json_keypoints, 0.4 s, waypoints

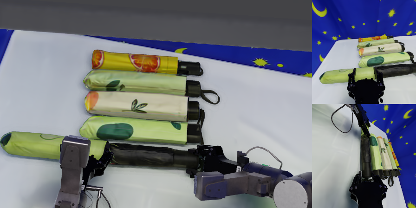R 422 -57 31, 33 71 -62, 89 -1 46, 37. L 428 171 64, 86 -2 -50, -6 -99 -8, 70. Camera 155 3 969, 39 3 -92, 8 -100 0
{"right": {"points": [382.3, -142.4, 106.1, 396.6, -56.9, 18.3, 447.4, -57.5, 44.7]}, "left": {"points": [324.3, 172.8, 124.1, 425.2, 126.0, 60.3, 430.9, 215.8, 67.3]}}

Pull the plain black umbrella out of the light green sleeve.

{"right": {"points": [376.0, -181.5, 106.3, 406.7, -96.3, 26.9, 424.5, -96.4, 36.2]}, "left": {"points": [323.1, 229.8, 126.0, 423.2, 183.9, 60.3, 428.4, 273.6, 67.5]}}
